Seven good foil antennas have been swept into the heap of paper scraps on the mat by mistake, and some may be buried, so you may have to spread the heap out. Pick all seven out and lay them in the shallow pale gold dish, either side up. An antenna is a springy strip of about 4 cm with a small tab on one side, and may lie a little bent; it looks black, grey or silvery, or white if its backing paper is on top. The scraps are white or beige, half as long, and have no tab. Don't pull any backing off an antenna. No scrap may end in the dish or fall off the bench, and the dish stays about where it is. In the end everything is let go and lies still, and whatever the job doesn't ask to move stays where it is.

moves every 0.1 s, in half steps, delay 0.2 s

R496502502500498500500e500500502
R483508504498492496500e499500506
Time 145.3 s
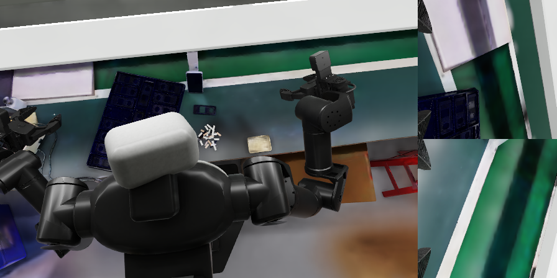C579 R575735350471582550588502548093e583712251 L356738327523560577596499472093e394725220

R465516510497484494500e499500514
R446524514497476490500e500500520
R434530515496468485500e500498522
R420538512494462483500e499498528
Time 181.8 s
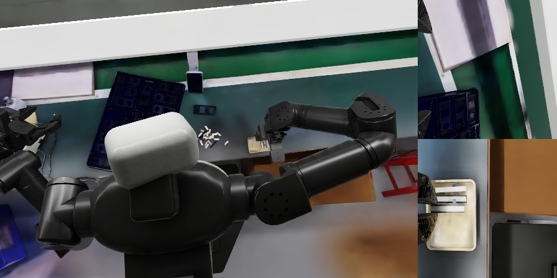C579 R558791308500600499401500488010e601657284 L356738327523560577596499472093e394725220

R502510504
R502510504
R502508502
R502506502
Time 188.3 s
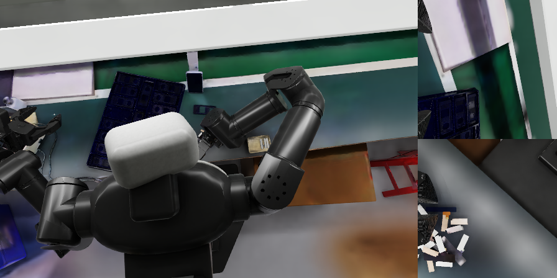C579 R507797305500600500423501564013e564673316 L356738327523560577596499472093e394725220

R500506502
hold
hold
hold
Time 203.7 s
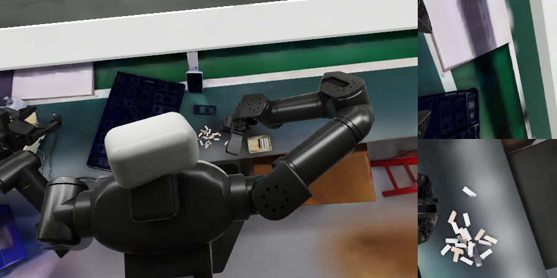C579 R523786313482598501403482516010e592658297 L356738327523560577596499472093e394725220

R599516456502476484500e541506432
R591514455500478484500e533506437
R580512462501482486500e526506444
R568512467501486488500e521504454
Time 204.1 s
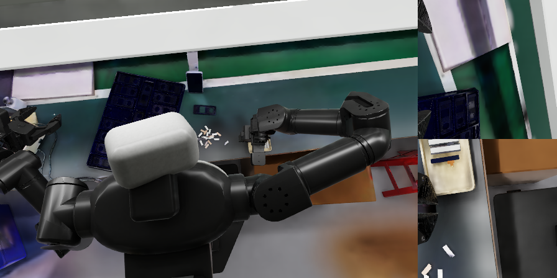C579 R543788304493600500400493496010e600659284 L356738327523560577596499472093e394725220

R549508475499490492500e514504467
R528504487499494494500e508504481
R512502497e503502492
hold
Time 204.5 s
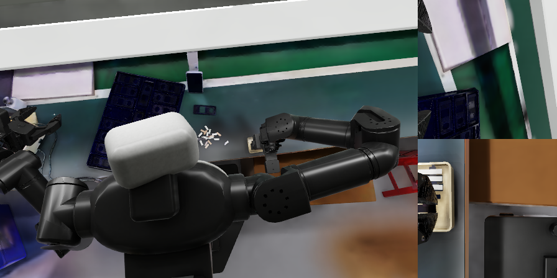C579 R554790299500600500401500487010e604660277 L356738327523560577596499472093e394725220

hold
hold
hold
R500504502
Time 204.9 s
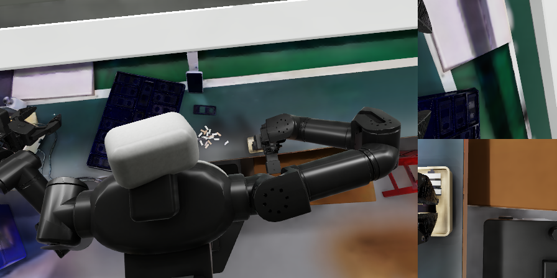C579 R554790298501600500401500487010e604660276 L356738327523560577596499472093e394725220

R500506502
R502508498
R502510498
R502510498
R500510496
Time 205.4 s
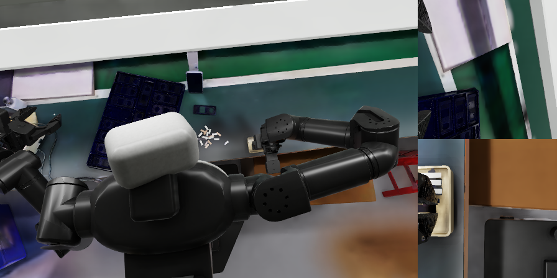C579 R554792299500600500401500487010e603660278 L356738327523560577596499472093e394725220

R500510496
R500506496
R502504498
hold
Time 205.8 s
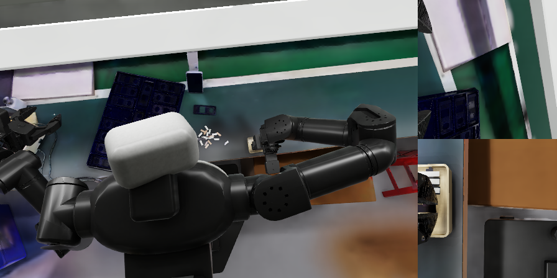C579 R554793299500600500401500487010e603661279 L356738327523560577596499472093e394725220

hold
R500500498500500500514
R500500498500500500507
R500492498
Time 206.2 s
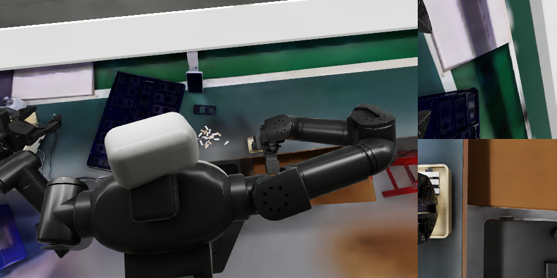C579 R555793299500600500401500487012e603661279 L356738327523560577596499472093e394725220

R500484498
R498486500
R498494502
hold
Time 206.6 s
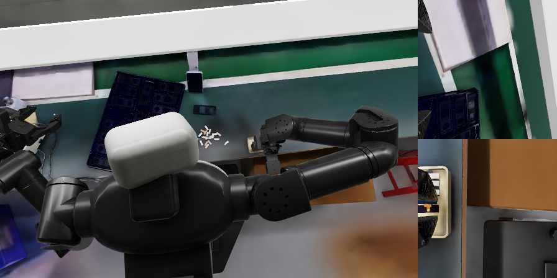C579 R555791299501600500401501487017e603660277 L356738327523560577596499472093e394725220

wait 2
R498500504500498500500e500500504
R493500513500490500500e492498519
R485500527502478500500e481494542
R476500540504466498500e471490561
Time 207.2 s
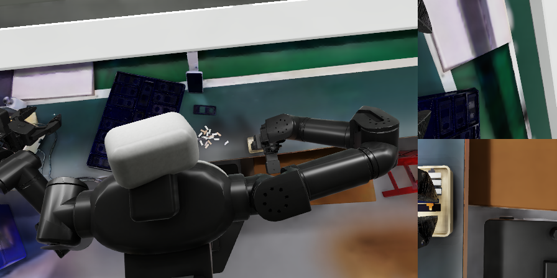C579 R554791299500600500401500484017e602660280 L356738327523560577596499472093e394725220

R465498547502456498500e458492578
R450500553502448498500e444492589
R436502556502444498500e430494595
R418502548502440498500e413498595
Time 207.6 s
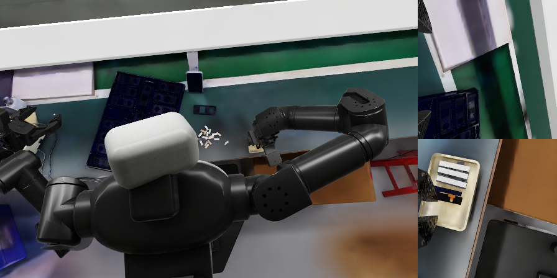C579 R547791308501600502410502456017e594659294 L356738327523560577596499472093e394725220

R403502542502436498500e402500592
R390504531500434500500e388504587
R381504522498434500500e379508576
R377504507498436500500e375512563
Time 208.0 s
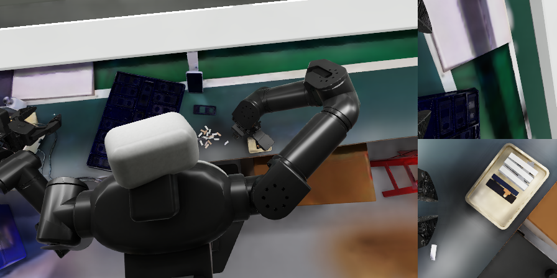C579 R528792316501600503439503421017e575658312 L356738327523560577596499472093e394725220

R372504496498440502500e376514549
R379502483498446500500e380514535
R386500476500452500500e389514522
R399500469498458502500e402512512
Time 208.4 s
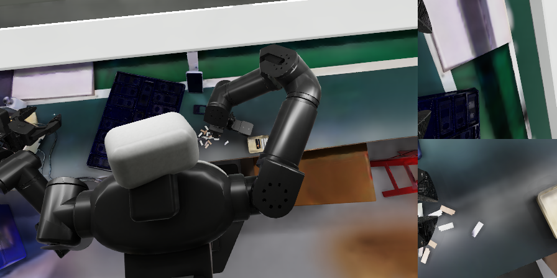C579 R504792316501600501478501402017e551660322 L356738327523560577596499472093e394725220

R417500471498466502500e421510506
R438500477500476500500e441508502
R461500484500486500500e464506500
R485500492500494502500e486502501
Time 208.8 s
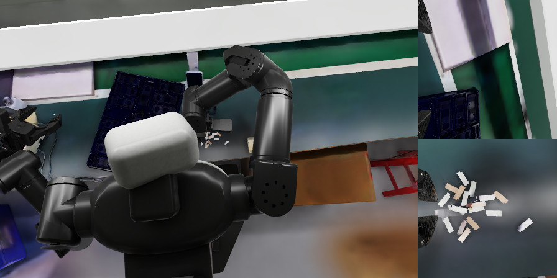C579 R487792310501600501503501400017e535662325 L356738327523560577596499472093e394725220

hold
hold
hold
hold
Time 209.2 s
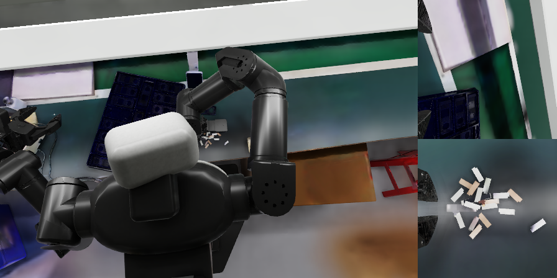C579 R485792309500600500506500400017e531663325 L356738327523560577596499472093e394725220

R502504500
R504508500
R508512499
R508512499e521530496
R508510499e525534495
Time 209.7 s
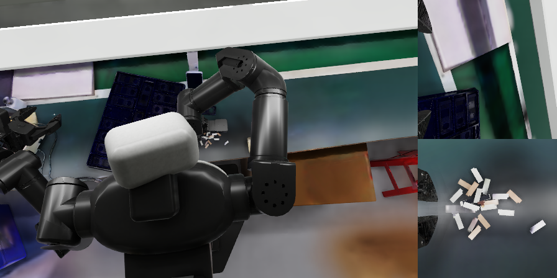C579 R486793309500600501506501400017e533664325 L356738327523560577596499472093e394725220

R500510496
R500508498
R504508500
R502506500e513520495
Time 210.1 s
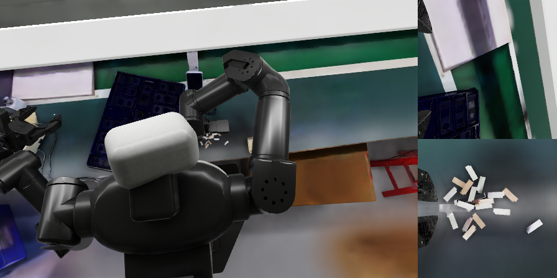C579 R487795309500600501506501400017e536668324 L356738327523560577596499472093e394725220

R502508498e513524495
R496508496
R498508498
R500510502
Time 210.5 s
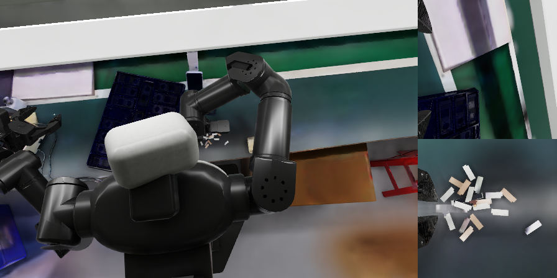C579 R487796309500600500506500400017e537670323 L356738327523560577596499472093e394725220

R500510500e507522495
R500510498e509524493
R498510496
R498506498
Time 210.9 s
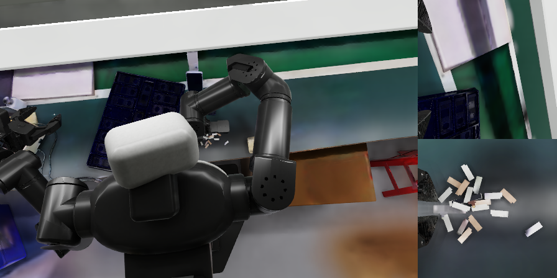C579 R488798309500600501506501400017e538672323 L356738327523560577596499472093e394725220

hold
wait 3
R500502500500500500495
R500502500500500500495
R500502500500500500495
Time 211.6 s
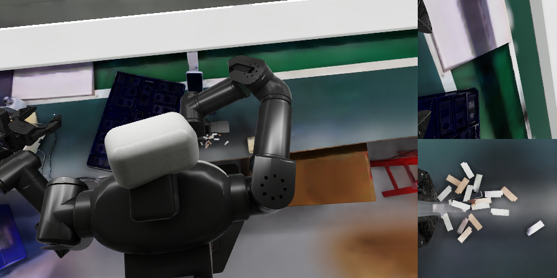C579 R487798309500600500506500400016e538674323 L356738327523560577596499472093e394725220

R500502502500500500495
R500502502500500500495
R500502502500500500495
R500502502500500500495
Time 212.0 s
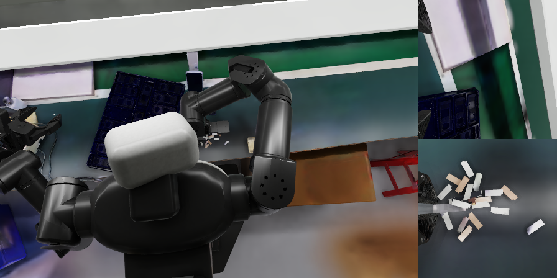C579 R487798309500600500506500400010e538674323 L356738327523560577596499472093e394725220

R500502502500500500495
R500502502502500500495
R500490500498500502508
R500480498495500506500
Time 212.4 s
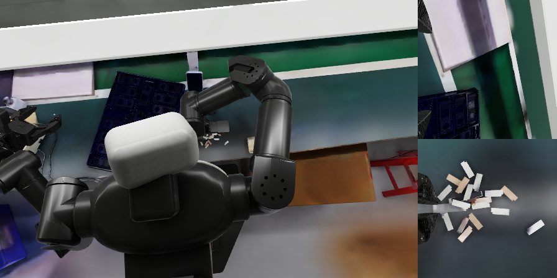C579 R487798309500600500506500400009e539673323 L356738327523560577596499472093e394725220

R498474500486500517500
R494474497479500526500
R502476498477500528500
R503478492475500528500
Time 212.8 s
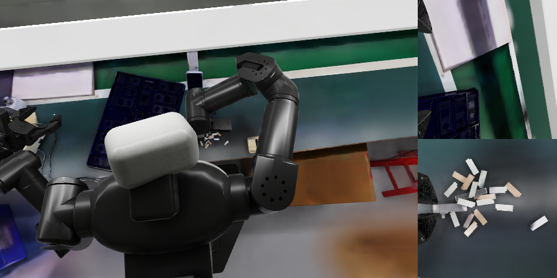C579 R486794308488599490507490401010e547670322 L356738327523560577596499472093e394725220

R505480494475502528500
R502484496477502528500
R504488496477502528500
R503490494475502528500
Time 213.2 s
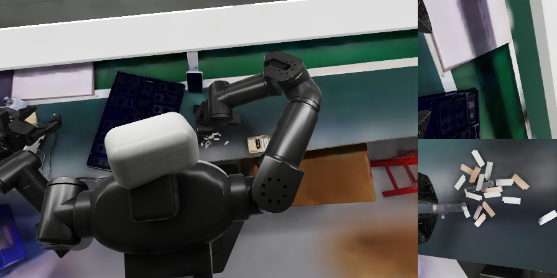C579 R485789306467590472511474404010e561668318 L356738327523560577596499472093e394725220

R505494492475502526500
R503494494475502526500
R504500496484500514500
R506506503
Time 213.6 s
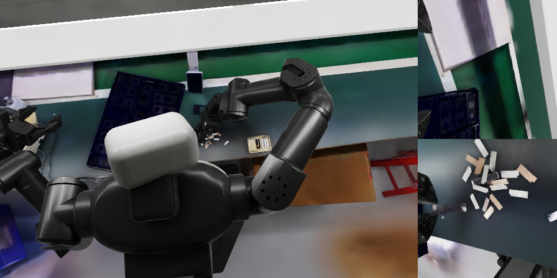C579 R484786304450574456518459411010e569671314 L356738327523560577596499472093e394725220

hold
hold
hold
R500500502502504500500e502498498
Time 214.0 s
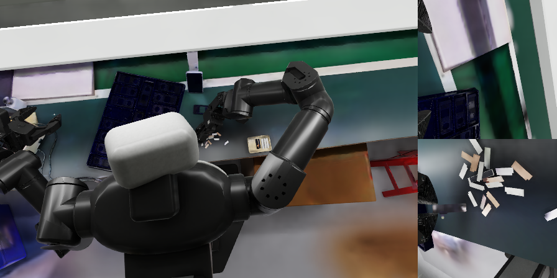C579 R485787305449573455519458411010e570672313 L356738327523560577596499472093e394725220

R503500510502512498500e508492497
R512498521502522496500e515484496
R520500538505534492500e521476492
R533500548505542488500e527470489
R547502553503550486500e532464485
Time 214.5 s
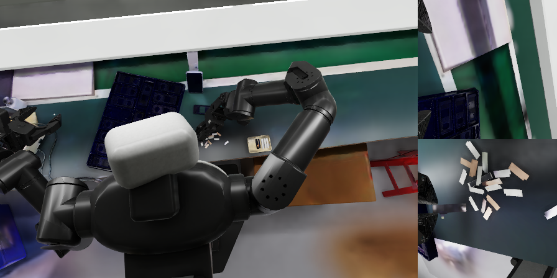C579 R486787309444575465503460409010e573670312 L356738327523560577596499472093e394725220

R562504557504556482500e536462482
R581506553505562476500e539460476
R598504545503564472500e541460472
R613506530499566470500e542462468
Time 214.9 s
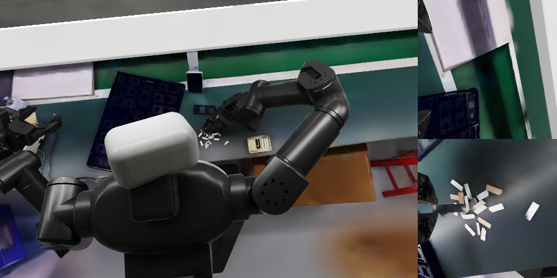C579 R498788321446583491461465415010e580663308 L356738327523560577596499472093e394725220

R623506515495566467500e540464466
R627504493491562467500e538468464
R624500473487558466500e536472464
R614496454485552466500e532478463
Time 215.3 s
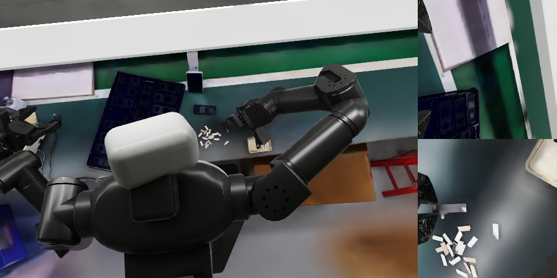C579 R523790325467594510420478444010e587656302 L356738327523560577596499472093e394725220

R599494442483546468500e528482467
R581492436483538474500e523486470
R563490440484530480500e519488474
R545490451488522485500e514492479
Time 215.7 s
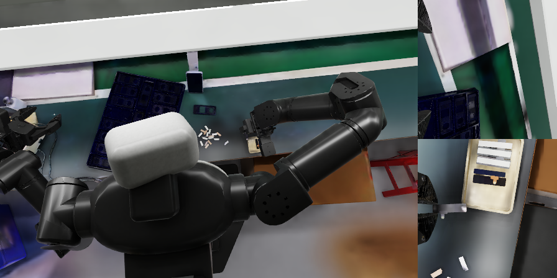C579 R544789315492600505403494477010e593652296 L356738327523560577596499472093e394725220

R525492469493512491500e509496487
R509496487496504496500e505498494
R502498496
hold
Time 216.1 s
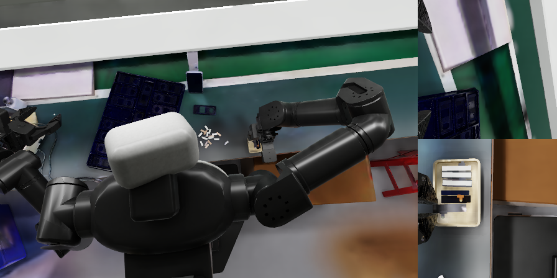C579 R550788308500600500401500487010e595651293 L356738327523560577596499472093e394725220

R502500496
hold
hold
hold
hold
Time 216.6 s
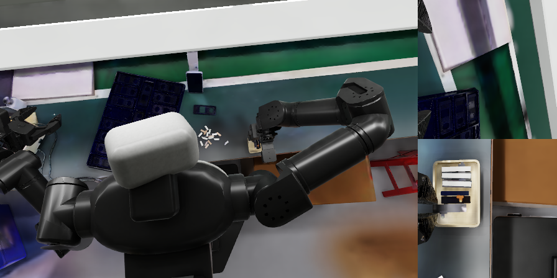C579 R550788308500600500401500487010e595651293 L356738327523560577596499472093e394725220

hold
R500506500
R500510500
R500510502e509520487
R500510502e512522483
R498510502
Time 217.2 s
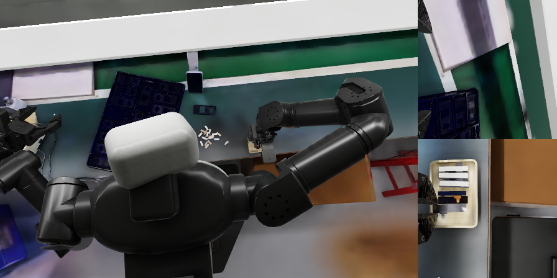C579 R550789307501600499401501487010e595652293 L356738327523560577596499472093e394725220

R500510502
R502510504
R500508504
R500508504e503510494
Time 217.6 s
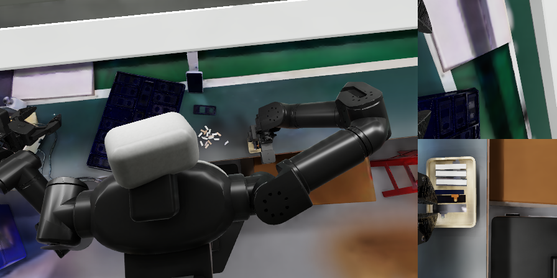C579 R550791307500600499401500487010e596655292 L356738327523560577596499472093e394725220

R500510504e505512494
R502510502
R502508502
R500508504
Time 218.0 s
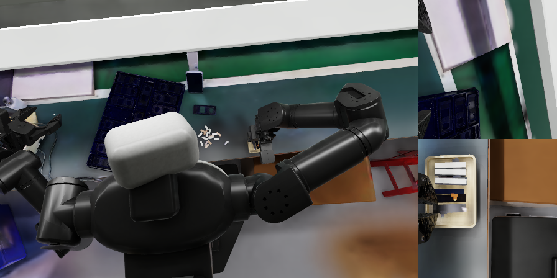C579 R550793307500600499401500487010e596657292 L356738327523560577596499472093e394725220

R500508504
R500504502
hold
R500500504
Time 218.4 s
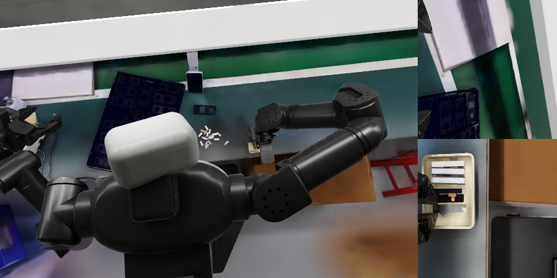C579 R550794307500600499401500487010e596658292 L356738327523560577596499472093e394725220

R500500504
R500500504
hold
R500500502502500500514
hold
R500490498
R500480498500500500495
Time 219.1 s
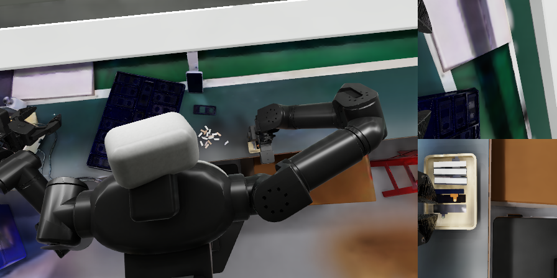C579 R550794308500600500401500487019e596657292 L356738327523560577596499472093e394725220

R500484502500500500495
R500494502500500500495
R500498500500500500495
R500500498500500500495
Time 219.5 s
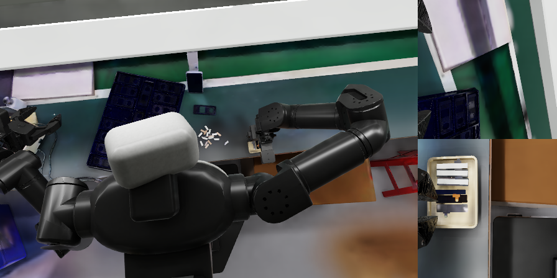C579 R550791308500600500401500487017e597657291 L356738327523560577596499472093e394725220

hold
hold
hold
hold
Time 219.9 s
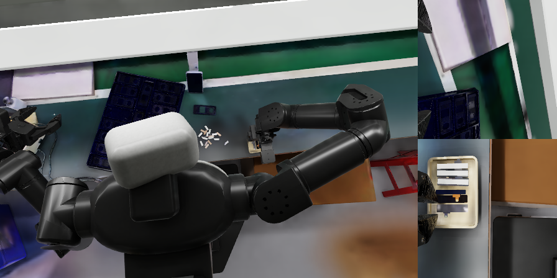C579 R550791308500600500401500487013e596657291 L356738327523560577596499472093e394725220

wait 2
R495500506500496500500e497498506
R480498516502480502500e486496523
R457496530506460505500e467492547
R436496535506442505500e447490567
R418498532504426504500e427492581
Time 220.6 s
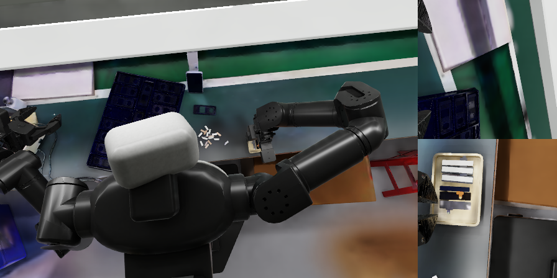C579 R546791310499600502404499473013e592656296 L356738327523560577596499472093e394725220

R403500528504414504500e410494585
R394500517502408502500e395498583
R389502506500406500500e379502578
R386504498500406500500e370504567
